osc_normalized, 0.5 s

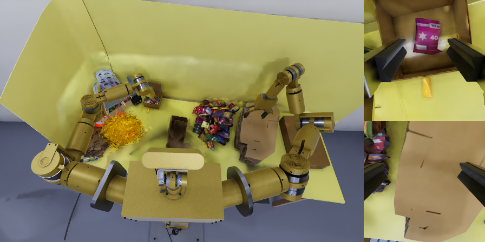R 442 -451 165, 4 3 -100, 1 -100 -3, 91. L 635 194 41, 30 -6 -95, -35 -93 -5, 56. Camera -174 -20 1198, 49 0 -87, 2 -100 1

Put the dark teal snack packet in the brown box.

[0.000, 0.000, 0.000, 0.000, 0.000, 0.000, -1.00, -0.013, 0.002, 0.178, 0.003, -0.005, -0.002, -0.41]
